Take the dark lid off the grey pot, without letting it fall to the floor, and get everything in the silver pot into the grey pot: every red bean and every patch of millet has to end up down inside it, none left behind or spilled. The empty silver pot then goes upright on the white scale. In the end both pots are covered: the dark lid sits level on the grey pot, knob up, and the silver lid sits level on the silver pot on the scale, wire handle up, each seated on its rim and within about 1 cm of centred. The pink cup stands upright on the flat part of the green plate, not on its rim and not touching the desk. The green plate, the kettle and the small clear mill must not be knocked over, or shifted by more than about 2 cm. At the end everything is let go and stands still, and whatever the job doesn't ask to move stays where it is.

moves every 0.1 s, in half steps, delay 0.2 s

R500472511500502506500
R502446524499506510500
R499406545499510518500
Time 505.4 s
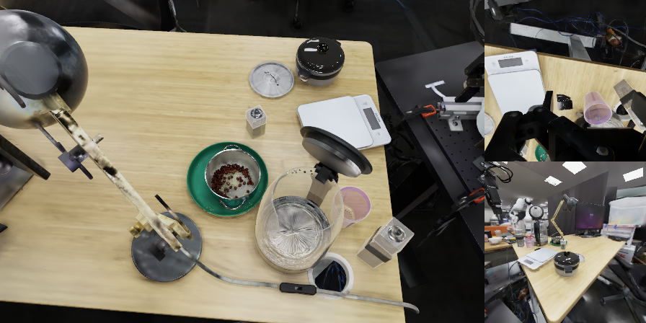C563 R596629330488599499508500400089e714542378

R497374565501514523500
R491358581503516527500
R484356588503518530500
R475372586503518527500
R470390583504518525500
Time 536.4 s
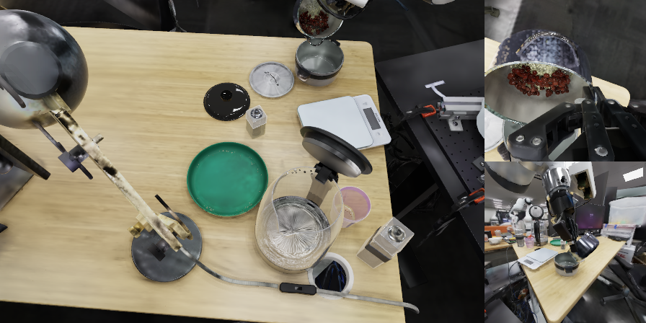C563 R564656433497592539597493524007e655528375

R492494523507504507493
R491492519506504505493
R489492517506504505493
R488492516506504505493
R488492516506504505493
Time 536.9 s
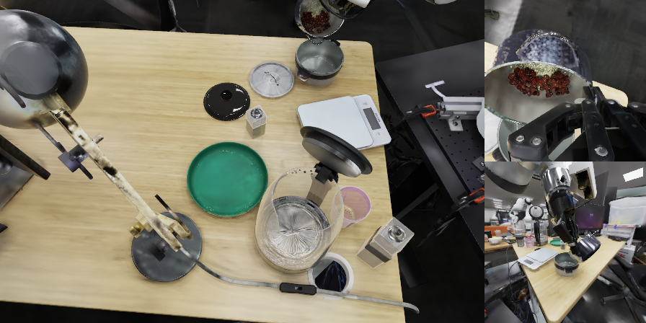C563 R565656435496592540597493524007e655528376

R489492515504502504493
R491494513
R493496510
R493498507
R494500503
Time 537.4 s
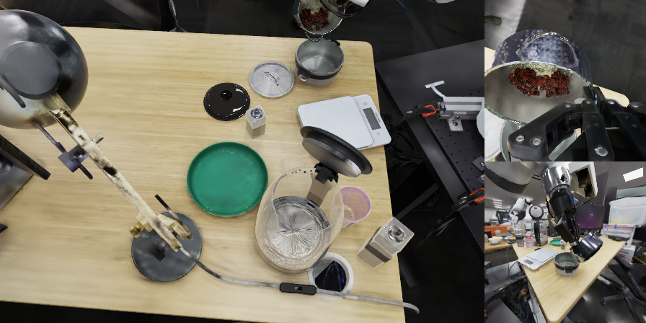C563 R564656436495591542597495523007e655528376

hold
hold
hold
hold
hold
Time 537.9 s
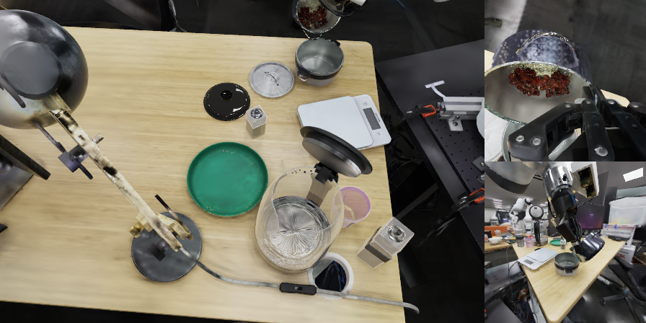C563 R563656437495590542597495523007e654528376

hold
R504500490516502501493
R505502483531504502493
R509500473543504501493
R516500465547506499493
R518492465550508499493
R521486468551508501493
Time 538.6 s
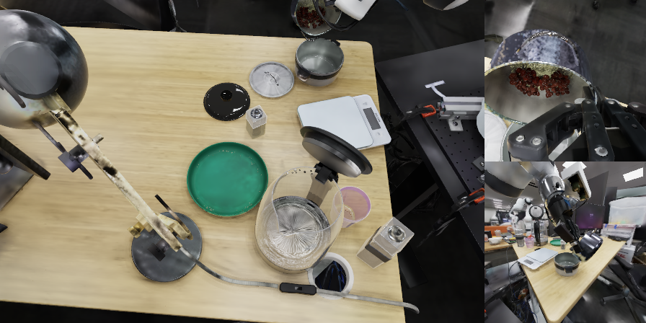C563 R563656436494583555597493522007e653528375

R520484472552508502493
R519486477551506504493
R516488480545504504493
R515490484543504504493
R515488487540504504493
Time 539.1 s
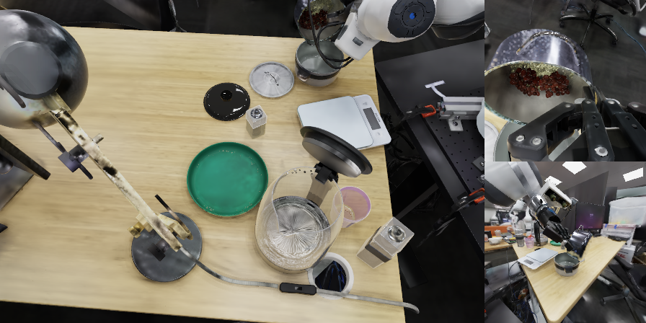C563 R564655429494563578598489517007e650529371

R515488489538504503493
R514490488538504503493
R514490488538502503493
R511490488538502503493
R508490488538502503493
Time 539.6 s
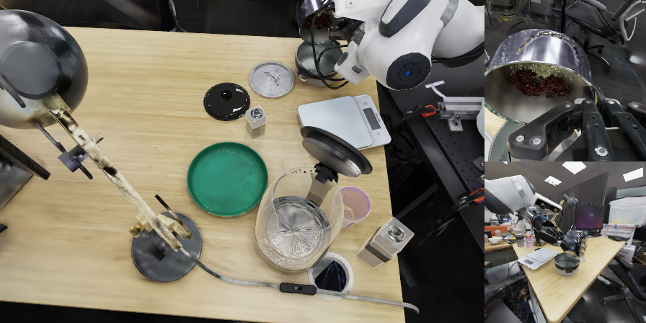C563 R565655426493545589598488513007e642531368

R505490488538502505493
R504490487540502504493
R502490486541502505493
R504490484540502504493
R502490489534502504493
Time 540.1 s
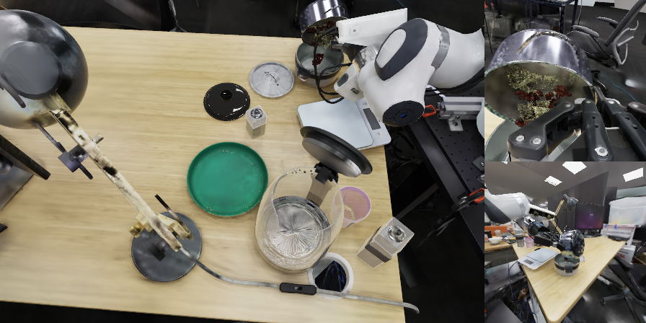C563 R566656422492526596599489511007e632535365

R504490490534502501493
R504488490536502503493
R507488487538504503493
R507490487534504504493
R507490490526504502493
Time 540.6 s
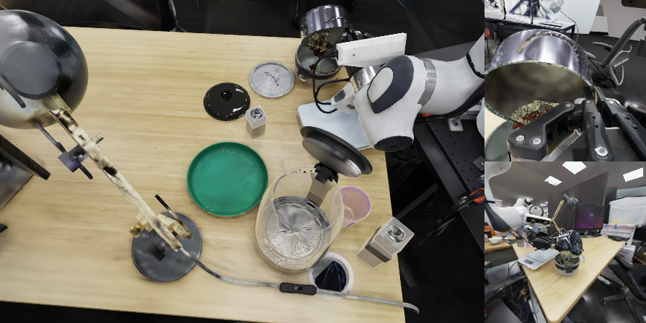C563 R566657420492509599599489509007e621542361

R510486495518504501493
R513480498513506501493
R514476499510506501493
R514474499510506501493
R515480498508506500493
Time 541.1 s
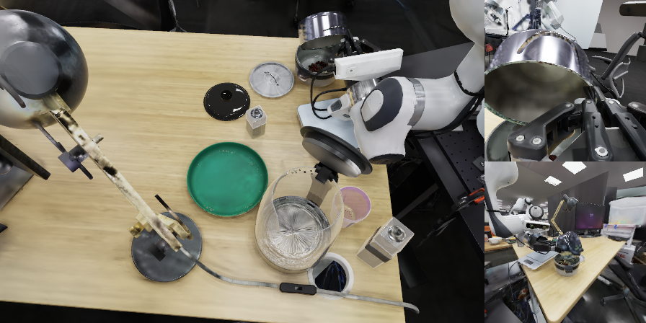C563 R565659419491500600599490509007e615547358

R511486497504504498493
R508494497
R504498498
hold
hold
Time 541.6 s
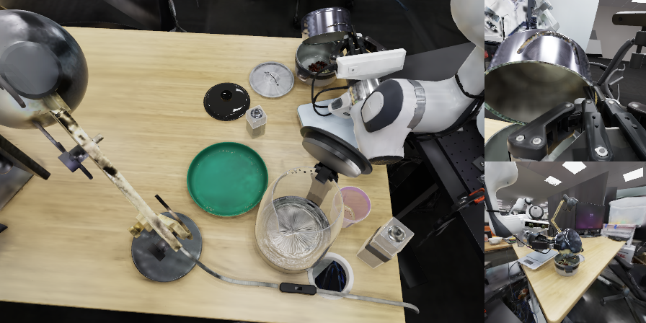C563 R567656418493496600599490507007e615547358

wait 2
R499476486483500498493
R500454470467502497493
R500444459452502496493
R502438453443502497493
R507448457440502497493
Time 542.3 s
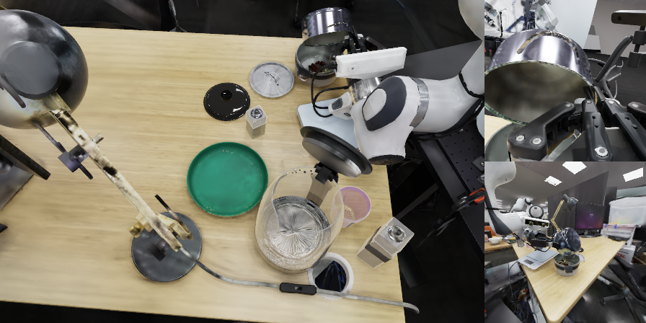C563 R566654416495502600599489506007e619544358

R512462460439502498493
R514482461439500498493
R511496461442500498493
R510506460442500498493
R507512460442500498493
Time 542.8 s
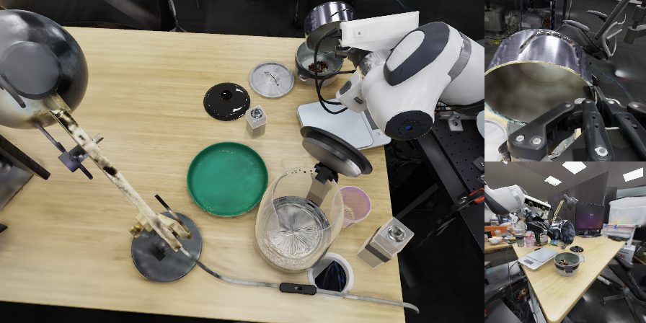C563 R567646406500536593599488505007e642531362

R504516460442500498493
R501516463441500500493
R501516463442500501493
R498516463442500501493
R500518462443498502493
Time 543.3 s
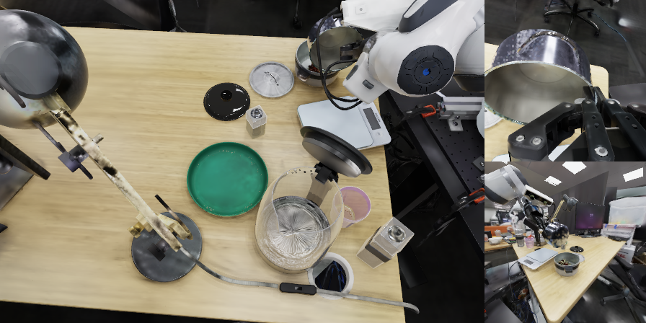C563 R568649398505566575599487505007e654528365

R497518462443498502493
R497518462445498504493
R496518461444500505493
R496520461444500505493
R497520459445500507493
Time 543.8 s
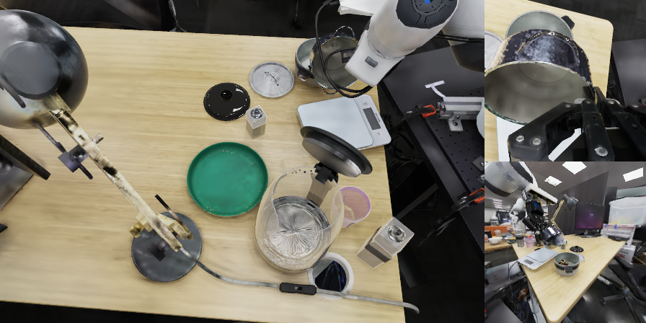C563 R569654389509588547599486507007e660527367

R495520458447500508493
R495520455445500509493
R495520455447500511493
R495520455448500512493
R495522458448500512493
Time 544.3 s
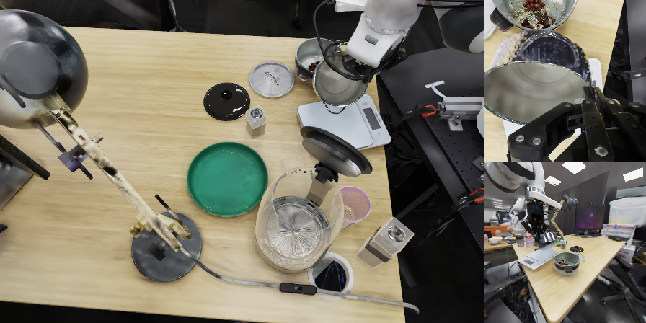C563 R571659380512598513599487508007e662527370

R494526459448502512493
R493530466450502513493
R490536472451502512493
R488542484455504510493
R487542493461504510493
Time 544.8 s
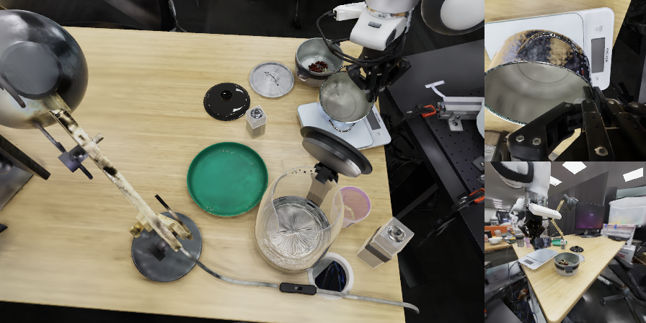C563 R573662369509597476599493510007e661527372

R489538500469502507493
R489532509480500504493
R486526512489500503493
R484522515
R484522515
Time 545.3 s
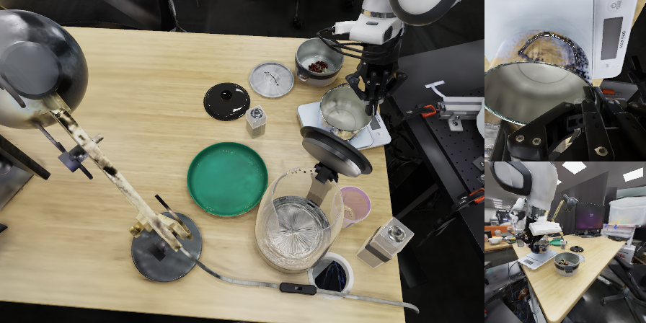C563 R574669365505588453600499508007e653528372

R485522516497498503493
R485522519
R485518519
R487512520
R487508520
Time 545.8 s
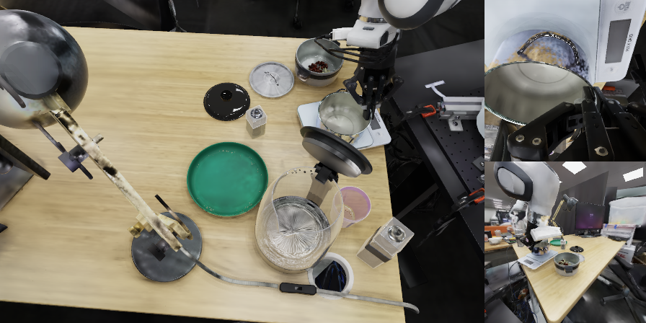C563 R573672364505587450600499509007e648529372

R488504519
R488502519
R488502519
R489502517
R493504510
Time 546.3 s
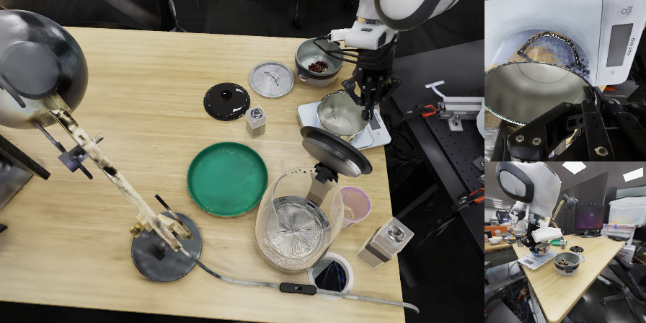C563 R573673365505587450600500509007e647530371

R496504504
hold
hold
hold
hold
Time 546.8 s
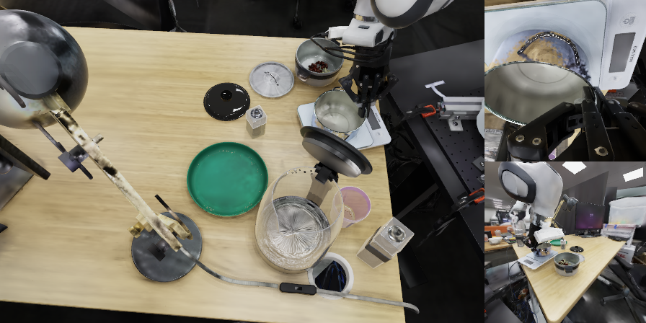C563 R572673367504587451600500509007e645530371

hold
R503500500499502499519
R503500500499502499519
R503500500499502499519
R503500500500500500510
hold
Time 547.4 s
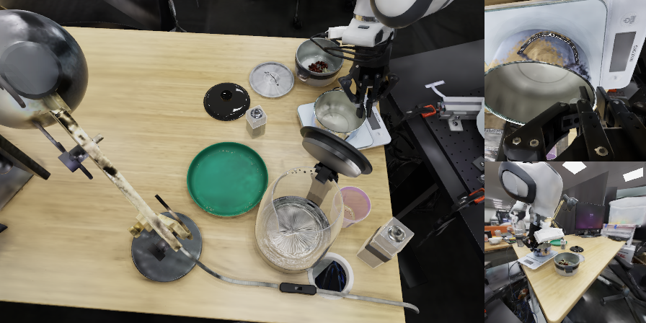C563 R572673367504587450600500509020e645530371

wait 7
R503468500
R503436500
R486422515510492501510
R469418531521486503510
R447438549530482506509
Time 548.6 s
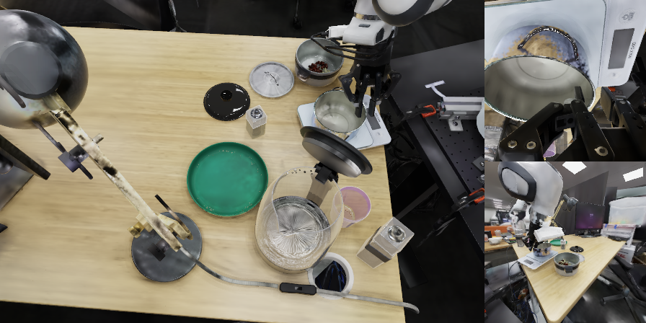C563 R572671366505587451599500510027e647530372

R435462559533480506500
R443482551528484504500
R437498554530484503500
R429510562531482504500
R426516563531484504500
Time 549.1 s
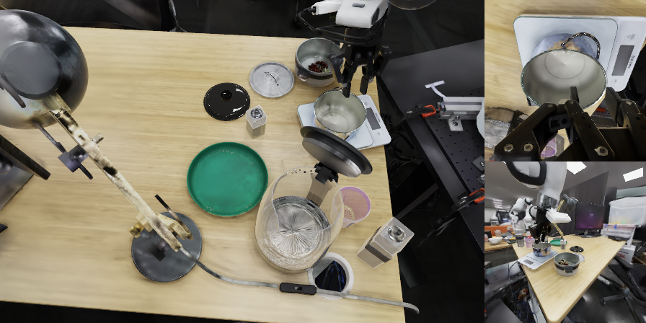C563 R563661374506593464597503522037e651529372

R418520566531484507500
R412522569533482509500
R415522566532482510500
R412524566532480510500
R409526566532478510500
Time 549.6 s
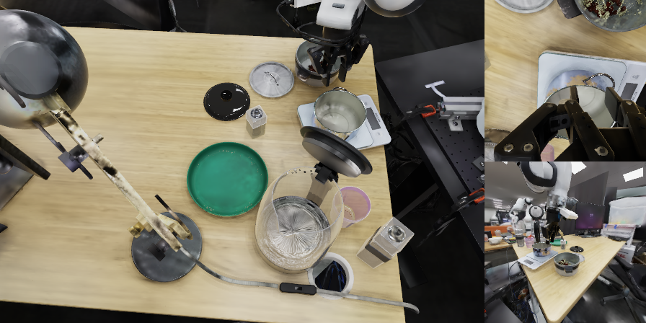C563 R553663384505598480594502533037e643531371

R412526563530480511500
R409528563530480511500
R412526560529480513500
R416522556526480513500
R428518545522484512500
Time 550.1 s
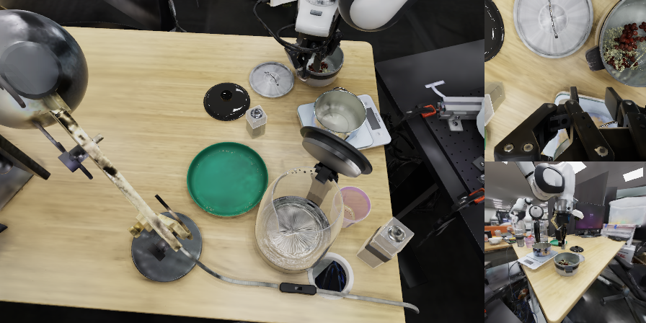C563 R540667395501600497590500544037e633535369

R438512541519486509500
R445508536516488509500
R450506533513490509500
R456504533513492509500
R462504530512492508500
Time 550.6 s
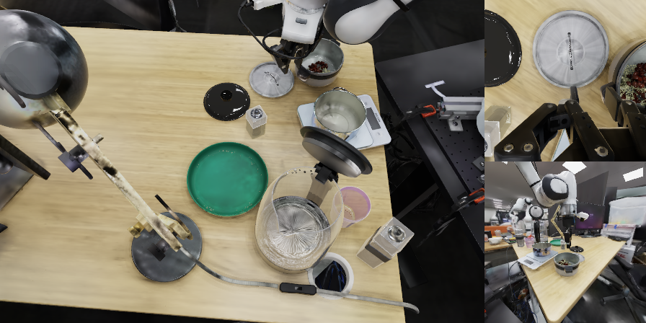C563 R531670401496600507586500551037e626538367

R464502527512492508500
R466502525510492507500
R464502524510494507500
R467500524510494507500
R471500520507496507500
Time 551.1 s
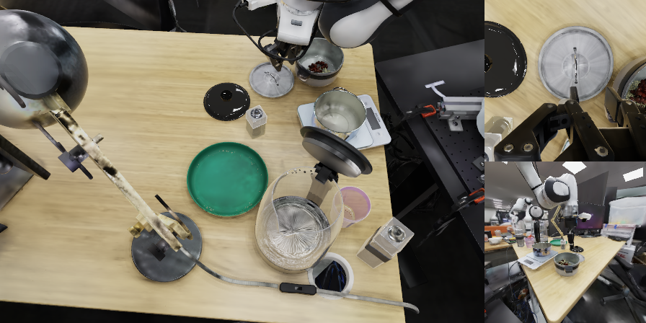C563 R527671404494599511584500554037e624540367

R475498515507496507500
R479498514506496505500
R481496512506496505500
R481496512506498505500
R483498509
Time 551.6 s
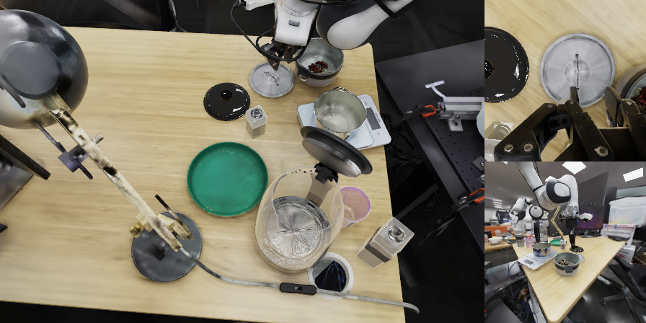C563 R526672405492599512583500555037e622541367

R489500506
R494502503
hold
hold
hold
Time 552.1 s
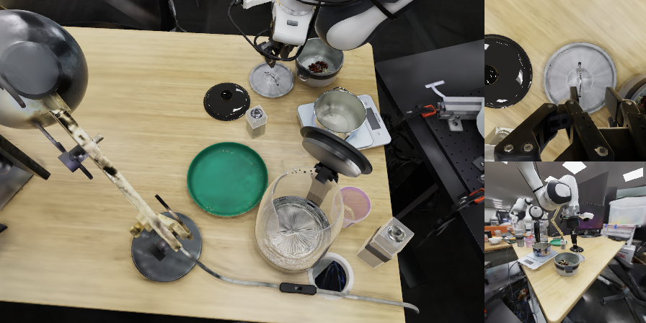C563 R523671407490598514582500557037e622541367

hold
hold
hold
hold
hold
